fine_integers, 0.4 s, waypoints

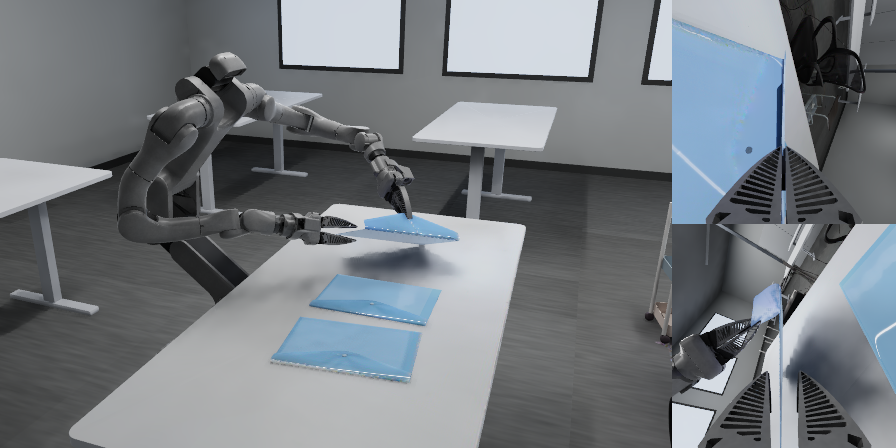R 387 107 123, 76 61 -24, 9 -46 -88, 36. L 552 184 176, 58 -60 -55, 49 -28 83, 1. Camera 982 -1666 838, -32 88 -34, 94 34 0
38747,10718,12322,-18602,4395,-9228,3639,55162,18404,17649,19462,9667,3576,58

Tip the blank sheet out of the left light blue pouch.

38740,10860,12526,-18481,4454,-9144,1701,55156,18390,17650,19449,9665,3575,0
